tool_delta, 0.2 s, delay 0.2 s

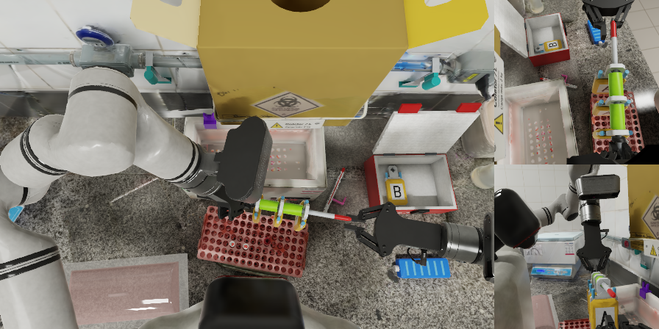R 179 540 57, -95 24 21, 22 1 98, 10. L -3 549 97, 39 92 -8, -21 0 -98, 8. Camera 845, 0 96 29, 100 0 0

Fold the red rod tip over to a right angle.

R526499502501499498490 L500500500500500500492
